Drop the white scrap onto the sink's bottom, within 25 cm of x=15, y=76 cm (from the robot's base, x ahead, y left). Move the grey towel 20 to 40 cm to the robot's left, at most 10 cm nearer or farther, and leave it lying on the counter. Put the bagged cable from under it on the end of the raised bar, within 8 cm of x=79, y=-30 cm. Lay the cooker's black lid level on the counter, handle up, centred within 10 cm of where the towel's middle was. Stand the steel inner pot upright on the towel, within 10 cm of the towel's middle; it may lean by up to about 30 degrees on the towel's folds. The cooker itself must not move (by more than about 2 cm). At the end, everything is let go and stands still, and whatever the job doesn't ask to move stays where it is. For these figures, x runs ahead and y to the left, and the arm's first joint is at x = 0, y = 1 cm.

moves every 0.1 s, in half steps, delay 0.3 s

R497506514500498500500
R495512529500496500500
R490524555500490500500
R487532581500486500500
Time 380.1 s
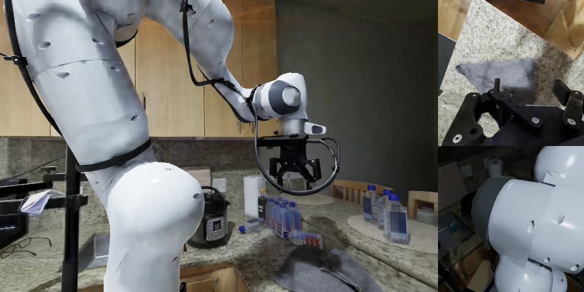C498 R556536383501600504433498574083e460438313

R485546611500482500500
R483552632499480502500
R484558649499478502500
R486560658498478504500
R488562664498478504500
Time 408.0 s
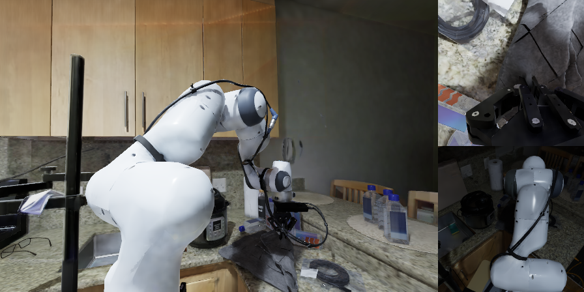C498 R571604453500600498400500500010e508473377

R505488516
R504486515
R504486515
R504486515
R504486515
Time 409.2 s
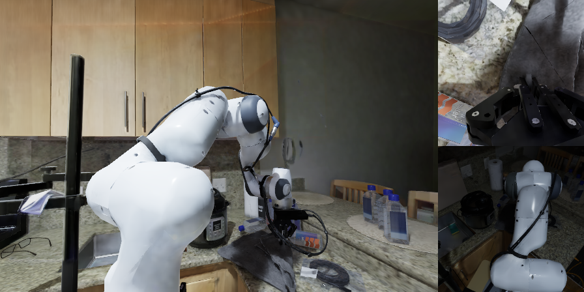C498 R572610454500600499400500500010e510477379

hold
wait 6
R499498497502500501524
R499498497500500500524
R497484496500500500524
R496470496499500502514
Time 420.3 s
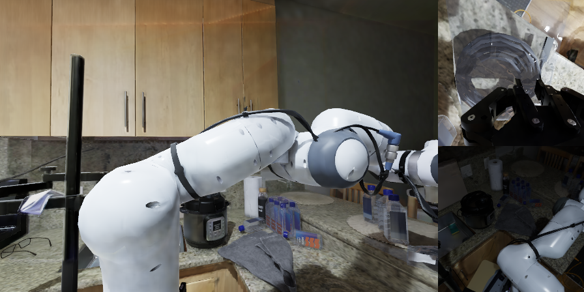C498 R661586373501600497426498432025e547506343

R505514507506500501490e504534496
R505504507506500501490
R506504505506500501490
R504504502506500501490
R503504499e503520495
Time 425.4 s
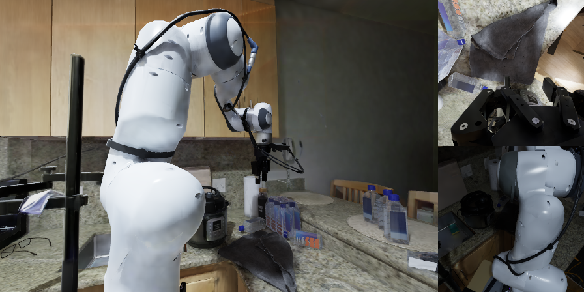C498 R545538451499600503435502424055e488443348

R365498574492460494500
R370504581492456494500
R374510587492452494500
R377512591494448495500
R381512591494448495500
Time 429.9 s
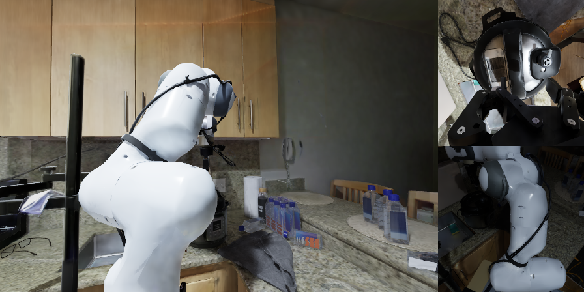C498 R482538493501600499505499400066e485459375

R490564515503490504500
R493558514503492504500
R497552514504494502500
R499536515504494502500
R499522515
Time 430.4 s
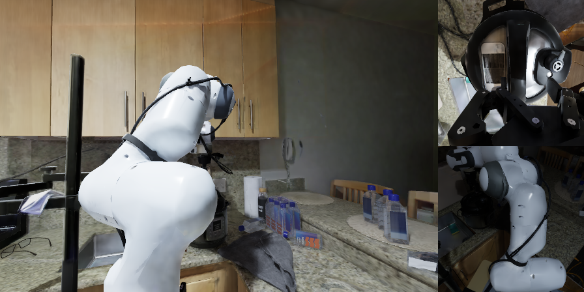C498 R480549493501600499515498401066e486460377

R499512515
R499508515
R499508515
R500508513
R499508511
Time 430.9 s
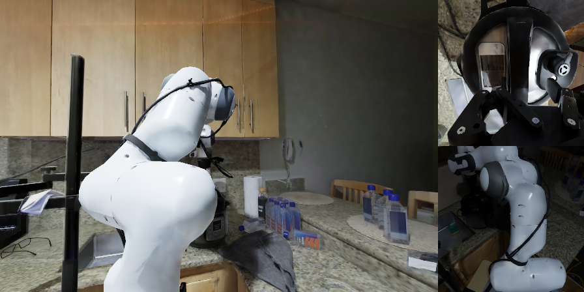C498 R480553493501600499516499401066e486461377

R500504509
R499500506
R499496506
R500496504
R500496504
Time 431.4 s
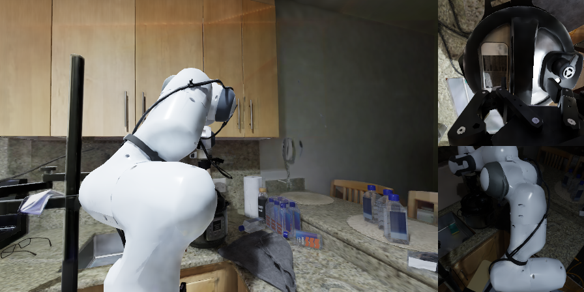C498 R479555494500600500518500402066e487462378

hold
hold
hold
hold
R497500496
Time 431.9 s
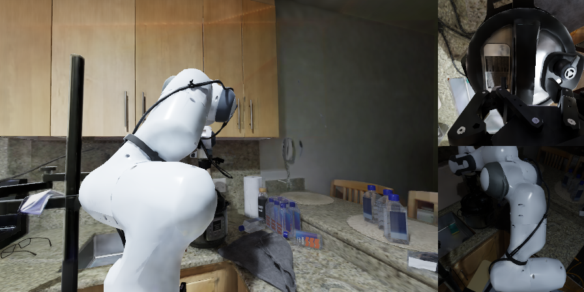C498 R480554495500600501518501402066e487462378

R497498496
R497498496
R497498496
hold
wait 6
R500500500500502500460
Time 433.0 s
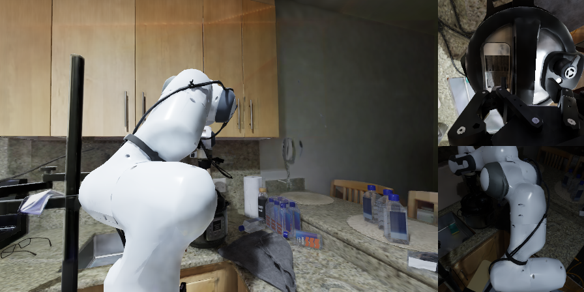C498 R479554495500600500518500402066e487462378

R500500500500502500460
R500500500500502500460
R500500500500502500460
R500500500500502500460
R500500500500502500467
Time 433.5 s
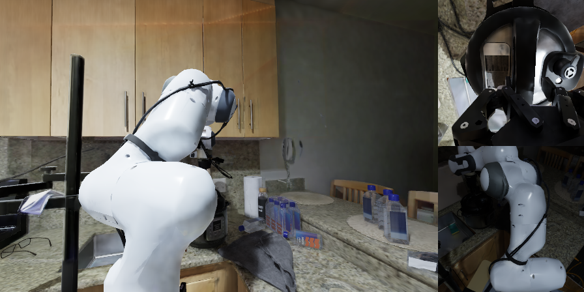C498 R479554495500600500518500402047e487462378

R501484498500502500470
R501468498500502500470
R501440498500502500470
R500410500
R513392493
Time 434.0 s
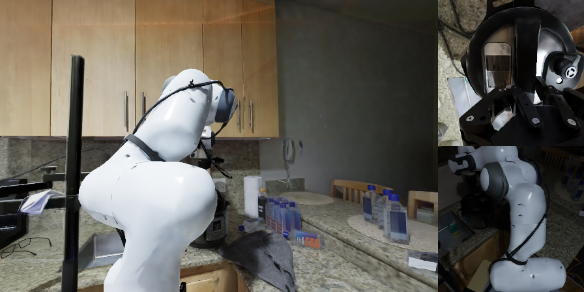C498 R479554495500600500518500402030e487462378

R524384483
R557406457
R587430434
R615456412
R630472392
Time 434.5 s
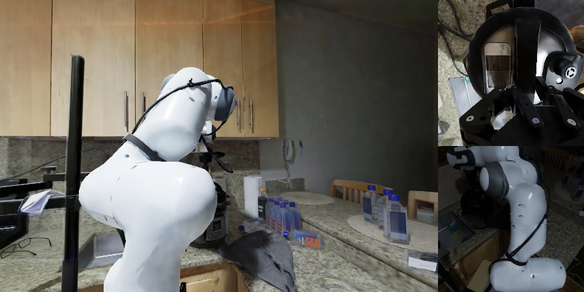C498 R483543493501600499516498401030e487460375

R633480385
R630482386507496499490
R627482389508500497490
R627484389509504496490
R626488391511510496490
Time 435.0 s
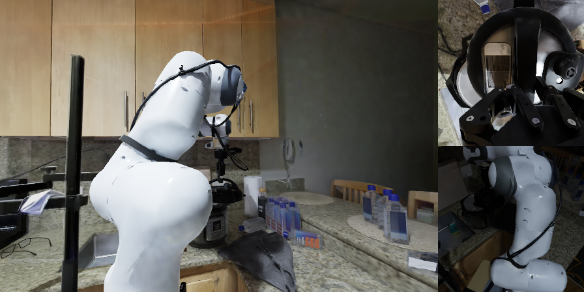C498 R508542478498600496516496401030e491453365

R627492393511516496490
R627500393511524496490
R628504396509532496490
R624510399509540496490
R623514401509546496490
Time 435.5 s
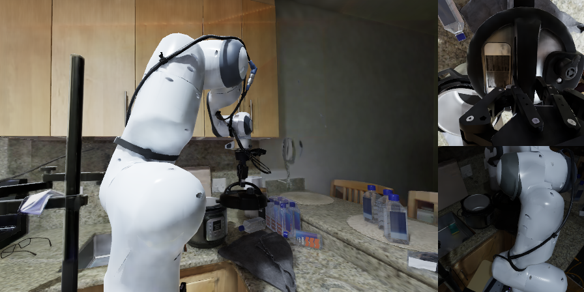C498 R531544461498600496510496401030e492448356

R621520404509556496490
R622522407510564494490
R621526409510570494490
R621528413510572494490
R622532416509574496490
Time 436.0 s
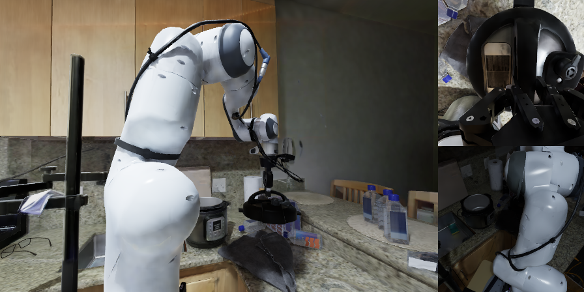C498 R558552440498600496478495402030e497447350

R625536419509574496490
R629538421509574496490
R632538423509574496490
R628542432509570496490
R623546441507564495490
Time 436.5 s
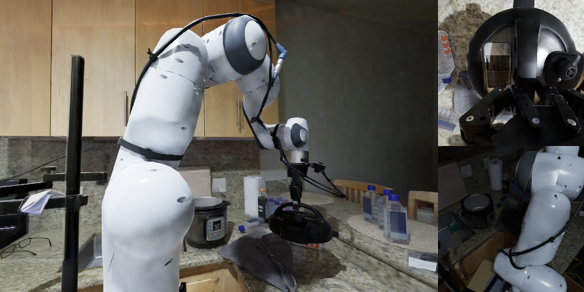C498 R579560422498600496441496419030e503449347

R603558460507552495490
R584570475507542495490
R559582494509528496490
R540588504509518496490
R529582510509512496490
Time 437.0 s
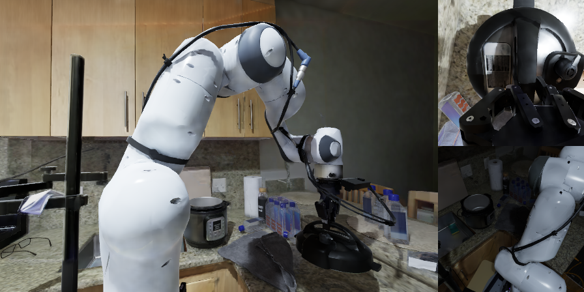C498 R599573407498600496415496448030e513455347

R524574510507508495490
R525548508508506493490
R527528509508506493490
R528510507506504492490
R526502506506504492490
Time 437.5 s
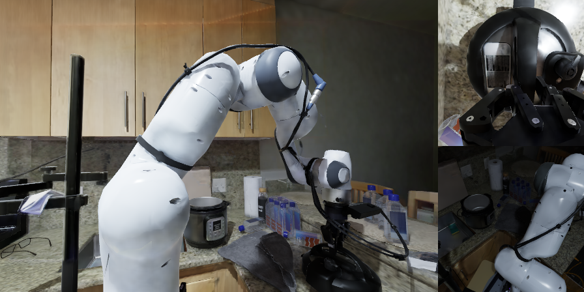C498 R602595406496600497411496455030e522463351

R524500505506504492490
R524502505505504494490
R523504503505504494490
R523508503504504493490
R521506502504504493490
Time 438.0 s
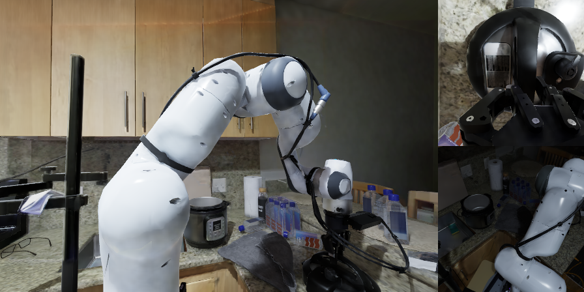C498 R602600406497600498411496455030e525467352

R518504500504504493490
R518504500503504495490
R517502497503504495490
R517502497503504495490
R517502497503504495490
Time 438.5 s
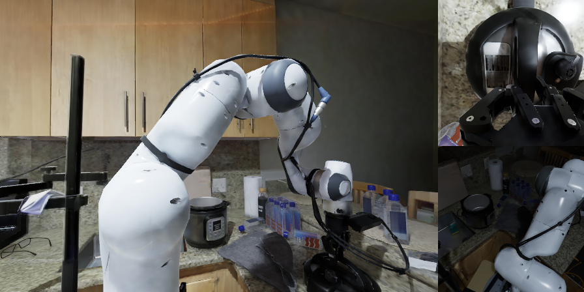C498 R603601407498600499411497455030e525467352

R517502497503504495490
R514502498
R509502500
R504502502
hold
hold
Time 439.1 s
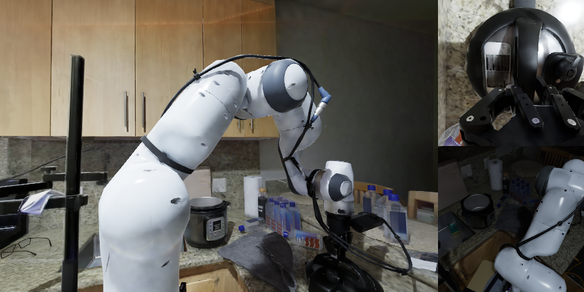C498 R605601406500600499410499457030e525467352

hold
R497502501
R497502501
R497502501
R497502501
R497502501
R497502501
R496502500502498501524
R496502500502498501524
R496502500502498501524
R493500496499498502516
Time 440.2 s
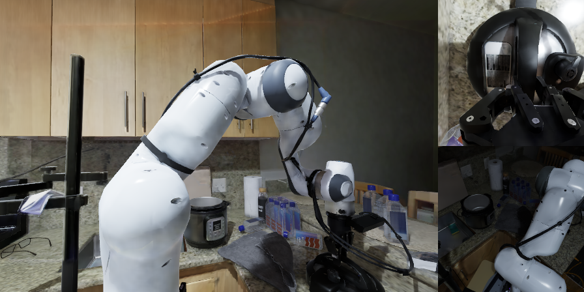C498 R605601406500600500410500457030e525468353

R493482496499498502507
R493464496
R492430498
R490400497
R461376507
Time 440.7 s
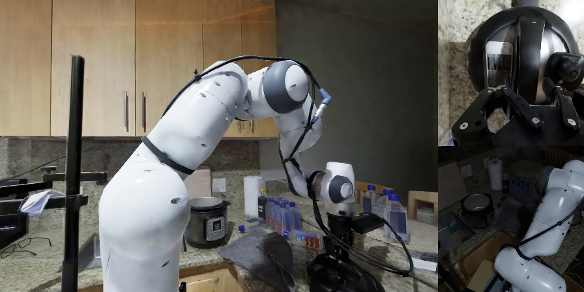C498 R606601407501600501410501457054e525467352

R431362517497498505500
R387380533496500507500
R356402542495500506500
R336424546493502505500
R331434543493504505500
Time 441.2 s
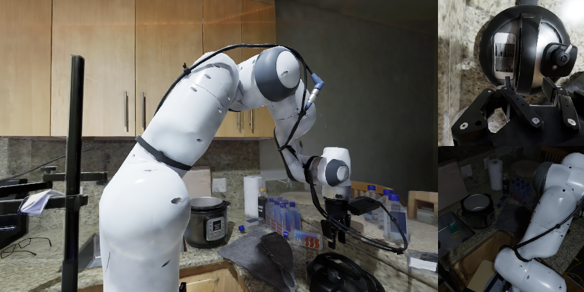C498 R603584413502600503410503456054e518460351

R333438540494504504500
R339436536494504504500
R342434535494506504500
R344434534492506503500
R344434534493506501500
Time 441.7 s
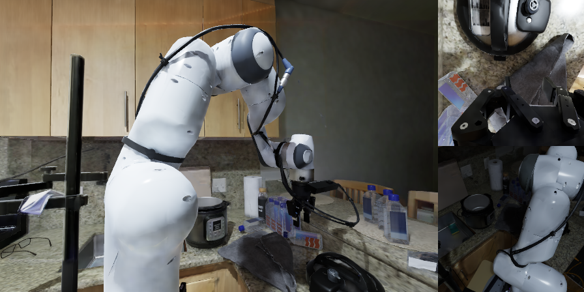C498 R579574426501600503411502455054e505451351

R346436535493504501500
R349438534493500501500
R351442535493498501500
R352448536493490501500
R354454537491482500500
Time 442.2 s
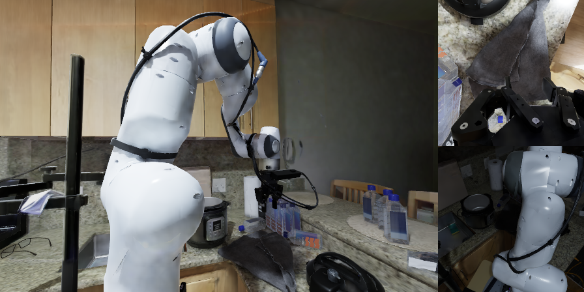C498 R551565440500600503411502454054e493445349

R356462538491472500500
R357466540492462498500
R361472545492450498500
R367476548493438496500
R380484548493430496500
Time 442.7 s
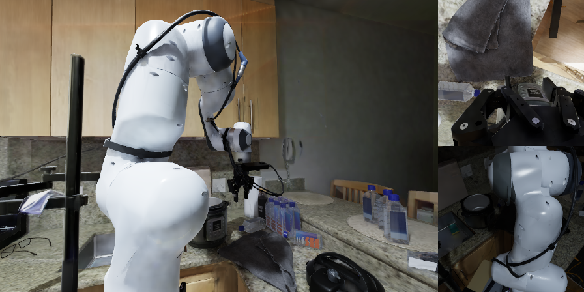C498 R522558453499600503418501443054e484443349

R391492548491426496500
R403500548491426496500
R411504549491428496500
R424504545491436496500
R437502540491444496500
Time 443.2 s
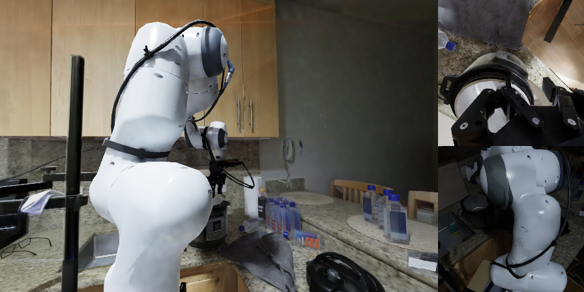C498 R494555464499600504447503415054e480443352

R458500530493458496500
R473498522493468496500
R493496510494480495500
R504494502492488494500
R511492496492494494500
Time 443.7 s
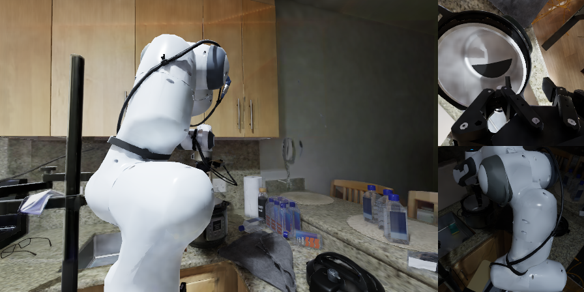C498 R478556473498600503481503402054e481447359

R512490495492496494500
R512490495494498495500
R510492494494498495500
R509494496493498496500
R504496497
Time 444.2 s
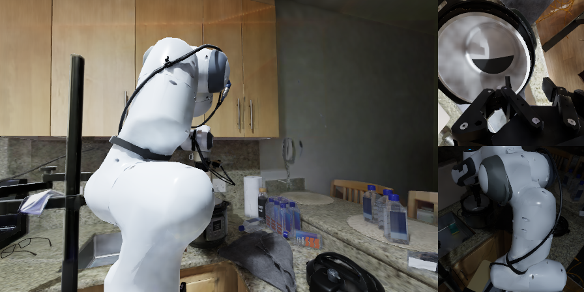C498 R477557474498600503487502401054e481448361

R503498499
hold
hold
hold
hold
